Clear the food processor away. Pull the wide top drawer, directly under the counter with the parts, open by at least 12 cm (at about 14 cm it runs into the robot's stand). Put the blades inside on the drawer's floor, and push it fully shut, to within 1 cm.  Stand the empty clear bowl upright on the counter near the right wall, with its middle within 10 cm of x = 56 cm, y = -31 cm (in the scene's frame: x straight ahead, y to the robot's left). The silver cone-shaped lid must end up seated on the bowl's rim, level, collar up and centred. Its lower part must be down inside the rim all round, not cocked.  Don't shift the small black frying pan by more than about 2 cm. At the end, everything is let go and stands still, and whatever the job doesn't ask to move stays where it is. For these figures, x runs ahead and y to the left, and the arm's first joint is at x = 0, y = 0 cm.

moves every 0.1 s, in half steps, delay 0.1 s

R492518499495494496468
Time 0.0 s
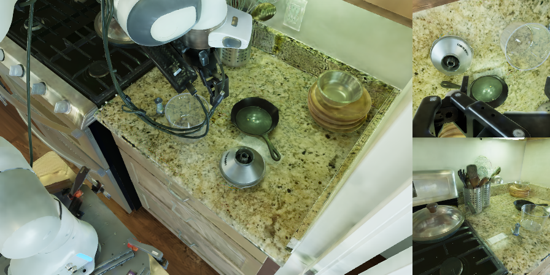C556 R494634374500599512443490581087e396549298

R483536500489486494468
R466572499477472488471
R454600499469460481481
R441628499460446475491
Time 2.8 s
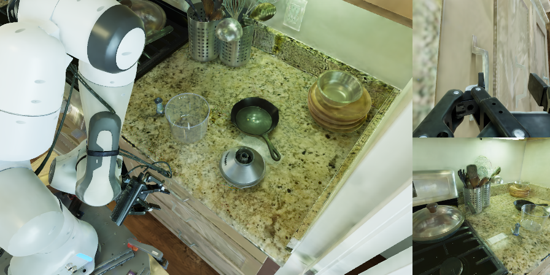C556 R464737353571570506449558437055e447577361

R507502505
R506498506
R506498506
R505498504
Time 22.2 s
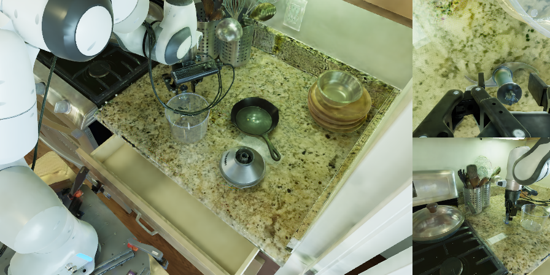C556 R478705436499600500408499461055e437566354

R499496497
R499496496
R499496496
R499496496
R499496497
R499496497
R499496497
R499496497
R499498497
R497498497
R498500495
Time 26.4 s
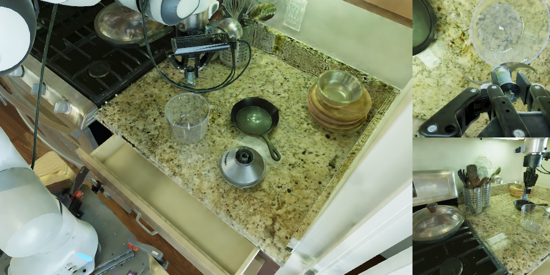C556 R486667415495600494402494481027e423551331

R531520337493554521490
R528518340493554521490
R529516345493554521490
R530516347493554519490
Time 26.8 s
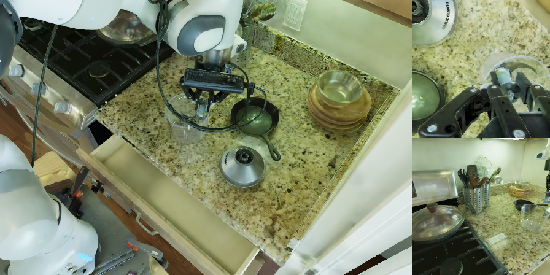C556 R494671387484598490402485509027e423550325

R531516350493556519490
R533516351493556519490
R537516352493556519490
R541516353493554519490
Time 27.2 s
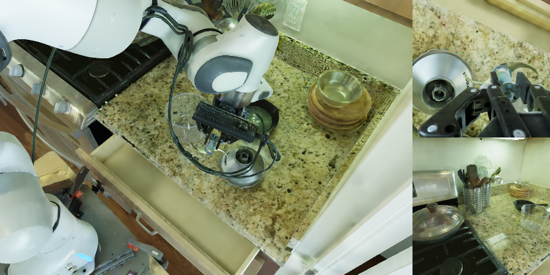C556 R500674361474596490410479537027e424550320

R544518355493552519490
R539532370497546514490
R536544384499540510490
R520570414505528498490
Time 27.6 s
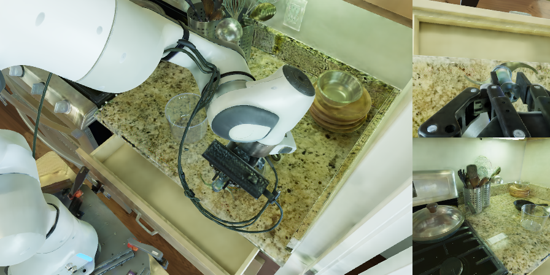C556 R504677336465594495424475560027e428550317

R507592439509518486490
R486614461517508476490
R467624474521502469490
R465626479519498469490
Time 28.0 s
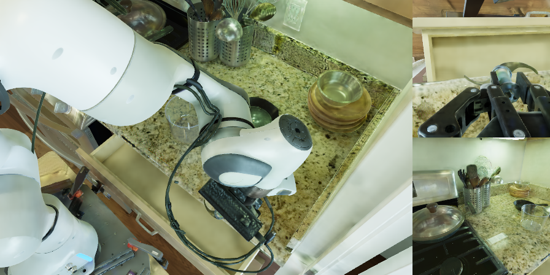C556 R505688324469595499429478567027e431551316

R469624481518498468490
R484620486507498473490
R499618491500498477490
R510620495493496478490
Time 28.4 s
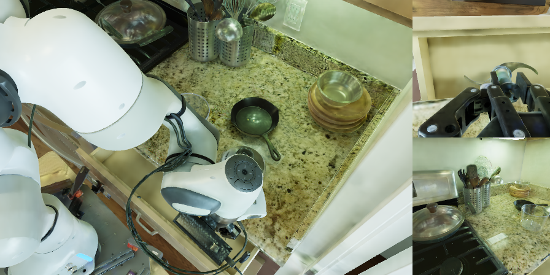C556 R498709321486599507426485566027e435553317

R518626498492496480490
R518624496491496484490
R517620493490498486490e630588528
R518600491493498491490
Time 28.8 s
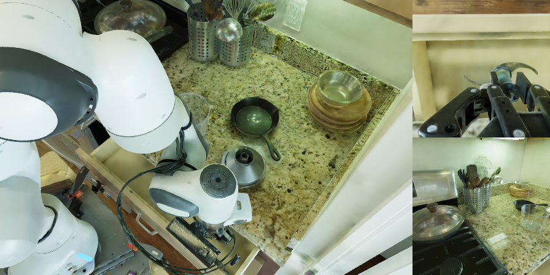C556 R497724322496600503425495566027e449559322

R523582495496498494490
R527566497
R529554497
R527540497
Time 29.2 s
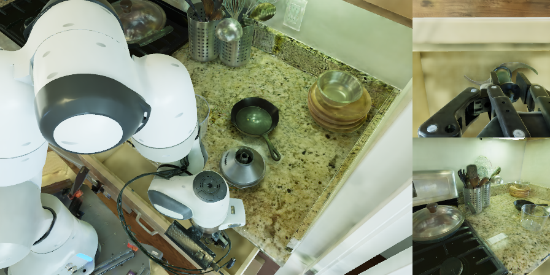C556 R497735321498600500424499565027e460567324

R522528497
R520520498
R519514500
R519512500
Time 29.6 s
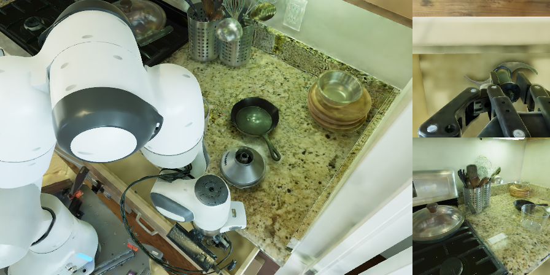C556 R497738321498600500424499565027e463570323

R519512500
R515512499
R510510497
R505508498
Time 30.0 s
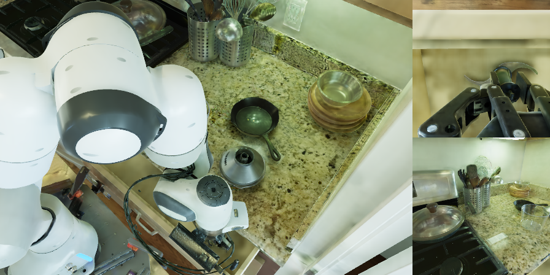C556 R499738321499600500424499565027e464571323

R501506498
R500506500
R498506499
R498506499500500500519
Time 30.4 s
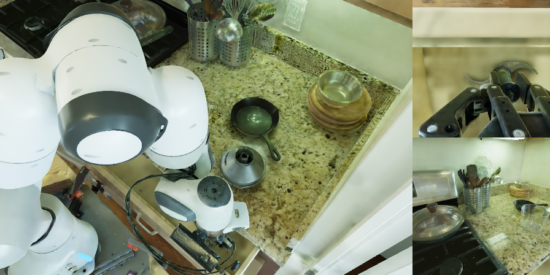C556 R500738321500600500424499565027e464571323

R498506499500500500519
R498506499500500500519
R498504499500500500512
hold
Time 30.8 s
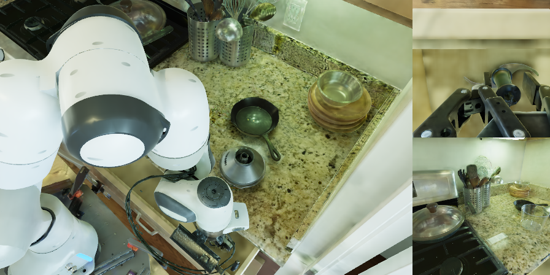C556 R500739321500600500424499565044e465572322

hold
R500494500
R500494500
R500494500
R500494500
R500494500
R500494500
R500472500
R498448499
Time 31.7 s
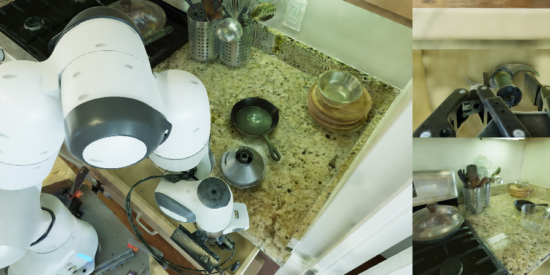C556 R500740321500600500424500565045e464572322

R496416501501500504500
R489388502499498508500
R483370507502498513500
R476364509503500516500
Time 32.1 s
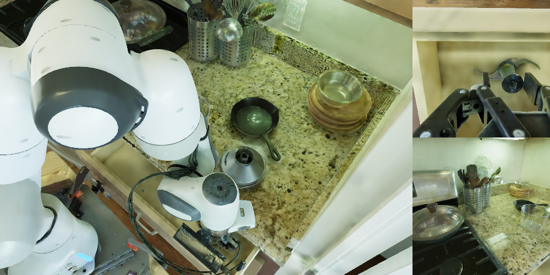C556 R502732319499600500424500565045e458567325

R460388488505502517460
R449416465507502517460
R433454424509502518460
R424482391510502518467
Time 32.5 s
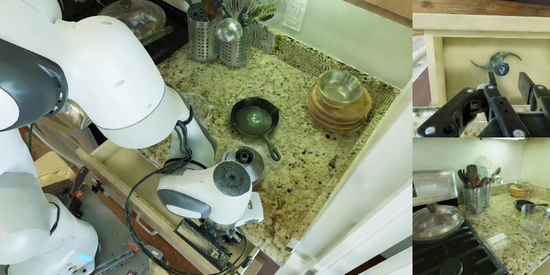C556 R501714317492600503423492563027e441555321

R423500376511502517477
R426508372514500515486
R443528404516502510500
R459546435517502506500
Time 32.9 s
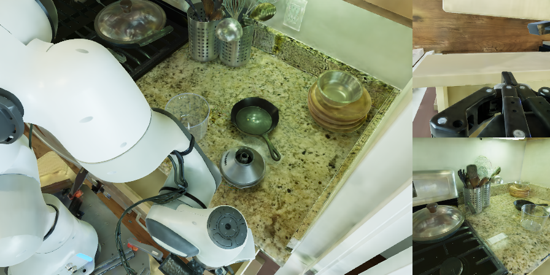C556 R492714301485599507424484563000e438553314

R475576468518502502500
R486602487517502500500
R499614496517502500500
R508620496516502497500
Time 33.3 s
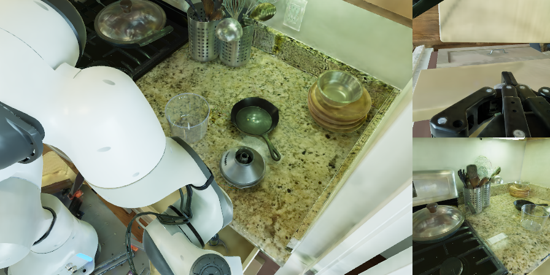C556 R486722294487597521426477563000e446557311

R521596505516502497500
R533572516514504496500
R543544528514504496500
R547526540515504495500
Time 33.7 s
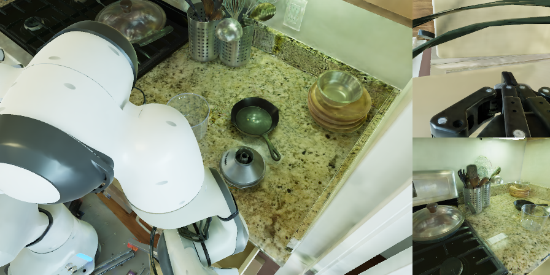C556 R487734296490595529426473562000e459566308

R547514546517504493500
R545510547517506493500
R549508553520508490500
R561508568525508488500
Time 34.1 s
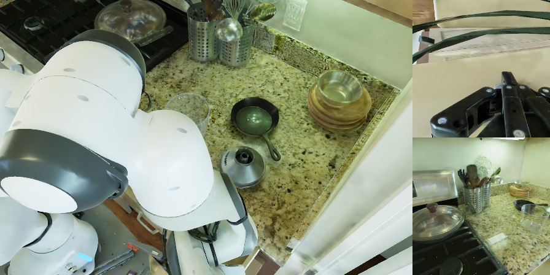C556 R493736301494594535426472562000e462568307

R570508578526508486500
R577506584529510485500
R578506587529510483500
R578504587529510483500
